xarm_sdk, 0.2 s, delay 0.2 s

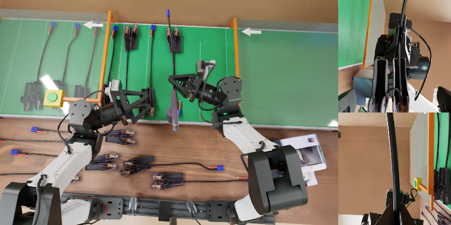R 418 -12 216, 38 92 -2, 0 -2 -100, 7. L 340 70 217, 39 -92 -4, 14 2 99, 79. Camera 145 3 858, 25 -1 -97, 3 -100 2
right.set_servo_cartesian([418.1, -11.8, 216.4, -91.1, -0.6, -22.5])
right.set_gripper_position(64)
left.set_servo_cartesian([340.0, 69.7, 217.5, 92.3, 7.5, 23.3])
left.set_gripper_position(712)

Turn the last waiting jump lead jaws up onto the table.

right.set_servo_cartesian([413.9, 0.0, 217.9, -90.7, 1.2, -22.4])
right.set_gripper_position(0)
left.set_servo_cartesian([341.1, 67.7, 212.8, 92.8, 8.5, 24.0])
left.set_gripper_position(720)
